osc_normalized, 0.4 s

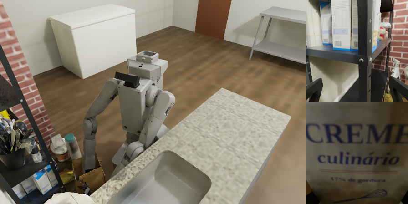R 346 -366 -414, -12 -10 -99, 76 -65 -3, 70. L 638 -197 -8, 14 -97 21, -99 -15 -1, 89. Base. Camera 1119 634 1402, -72 -33 -61, -42 91 0

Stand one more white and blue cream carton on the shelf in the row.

[0.012, 0.000, 0.008, 0.004, 0.005, -0.011, 0.11, 0.000, 0.000, 0.000, 0.000, 0.000, 0.000, -0.98, 0.000, 0.000, 0.000]
